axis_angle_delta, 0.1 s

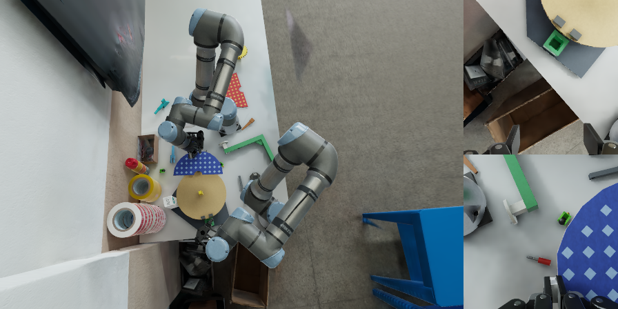R 227 -158 208, -26 8 -96, 40 92 -3, 9. L 297 299 272, 0 -1 -100, -87 -50 1, 66. Camera 219 244 1429, -11 -24 -96, -91 42 0

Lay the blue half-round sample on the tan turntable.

right position: 1.4 2.1 -0.3; rotation: 0.14 -0.02 0.99 3.6; gripper: 0.0
left position: 0.0 0.0 0.0; gripper: 6.6
